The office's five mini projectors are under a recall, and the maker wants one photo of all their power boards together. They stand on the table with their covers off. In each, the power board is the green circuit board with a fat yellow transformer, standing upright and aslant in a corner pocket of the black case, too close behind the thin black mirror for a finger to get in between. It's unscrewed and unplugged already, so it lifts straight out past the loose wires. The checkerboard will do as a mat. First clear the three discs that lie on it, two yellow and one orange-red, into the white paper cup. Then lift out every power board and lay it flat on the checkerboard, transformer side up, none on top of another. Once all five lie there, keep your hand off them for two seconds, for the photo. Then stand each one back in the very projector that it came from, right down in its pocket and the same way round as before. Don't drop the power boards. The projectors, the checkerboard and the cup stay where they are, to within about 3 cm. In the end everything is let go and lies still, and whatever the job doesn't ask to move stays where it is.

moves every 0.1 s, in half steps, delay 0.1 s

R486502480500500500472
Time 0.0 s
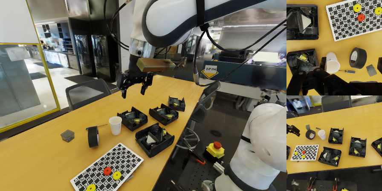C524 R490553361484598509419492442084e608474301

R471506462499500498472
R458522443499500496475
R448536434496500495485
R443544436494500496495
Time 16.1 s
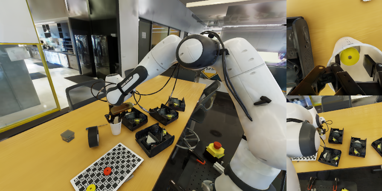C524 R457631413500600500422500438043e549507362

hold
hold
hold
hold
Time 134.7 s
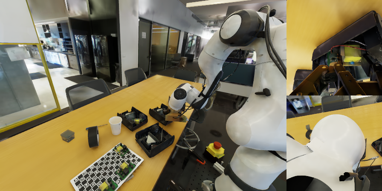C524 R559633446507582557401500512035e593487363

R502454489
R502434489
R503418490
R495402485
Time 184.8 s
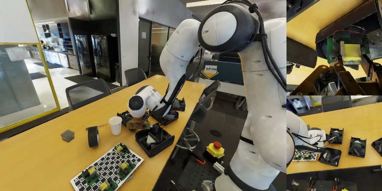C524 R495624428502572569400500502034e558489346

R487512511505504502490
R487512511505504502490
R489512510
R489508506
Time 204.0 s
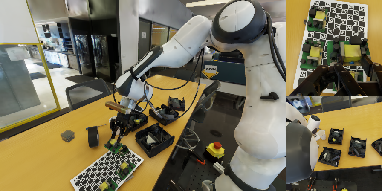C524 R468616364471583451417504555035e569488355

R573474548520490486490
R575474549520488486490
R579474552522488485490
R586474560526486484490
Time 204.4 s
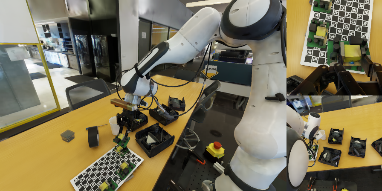C524 R477614372478589460415503552035e572484349

R573476548520490486490
R575476549520490486490
R579476552522488485490
R586476560526486484490
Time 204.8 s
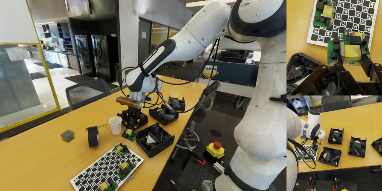C524 R486612380485594469413502549035e575481345

R571478549521488488490
R574478550521490488490
R575478554523488487490
R583478564527486486490
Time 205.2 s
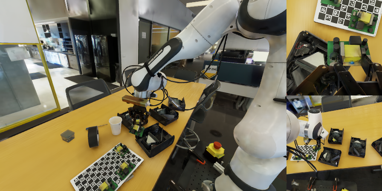C524 R496611387491597478411502545035e578479341

R568480552522488490490
R569480554524488491490
R571482559527488492490
R576484568531486491490
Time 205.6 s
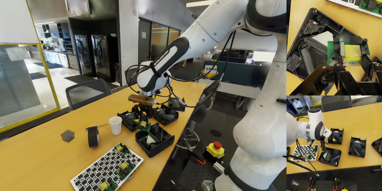C524 R506609395498599488409503541035e580477337

R563484556525488493490
R564484558526488495490
R567484561528486494490
R574484569531484493490
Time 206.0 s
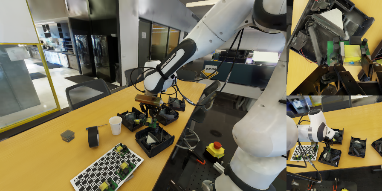C524 R515609403502600499407502537035e583476334

R563486556526486495490
R563486556526486495490
R564486560528486494490
R571486568530484493490
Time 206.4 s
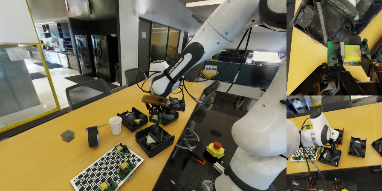C524 R525608411505599511405501532035e585475332

R558486555524488496490
R560486555526488495490
R562486558528488496490
R568488565530486495490
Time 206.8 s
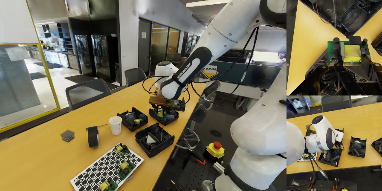C524 R534608420508597523404501528035e587474331

R557488552525488497490
R558490553525488497490
R559490557526486497490
R566492565528484496490
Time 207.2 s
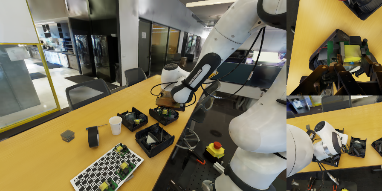C524 R544608428509593535403501523035e588474332

R553494553523488498490
R551502554521488499490
R548508555521488499490
R545510560519488499490
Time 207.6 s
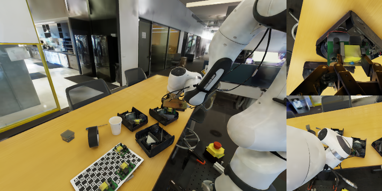C524 R554608434510587547402501518035e591474334

R542510563518488502490
R524506553511490502490
R512514545508492504490
R503518537505492502490
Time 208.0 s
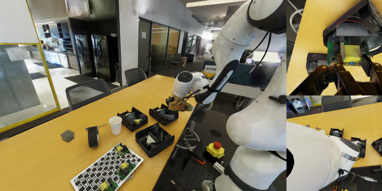C524 R562609440509583555401501515035e593475339

R502522533503492503490
R503522531503494501490
R505520530
R505518530
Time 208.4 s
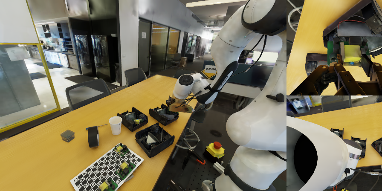C524 R563613442508582556401500514035e593477343

R504510528
R503510526
R503512525
R502510523
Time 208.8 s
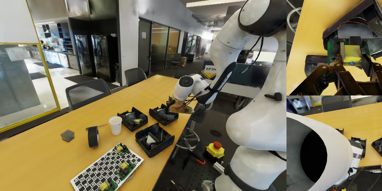C524 R563615442507583556401499514035e594478346

R502508523
R502504523
R502500523
R504498522
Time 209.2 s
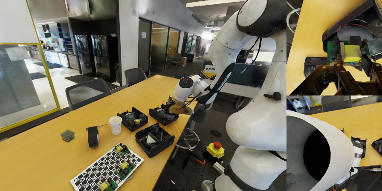C524 R563617442507583556401499514035e594478347

R504496522504496499490
R503498520
R503500514
R500502506
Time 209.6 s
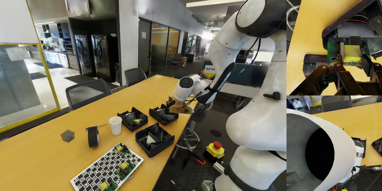C524 R563616445507582557401499513035e594479348

hold
hold
hold
hold
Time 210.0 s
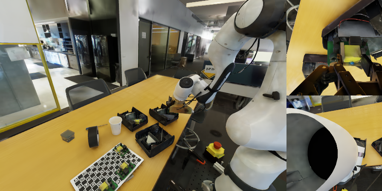C524 R563617445507582557401499512035e594479349

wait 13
R499500496
R495504493
R495508491499502498490
R495512487
R496514489
R502518493
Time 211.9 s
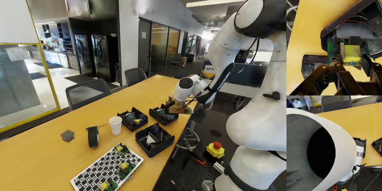C524 R562617444506582557401499512035e594479349

R503520497
R504522501
R505526502
R503530503
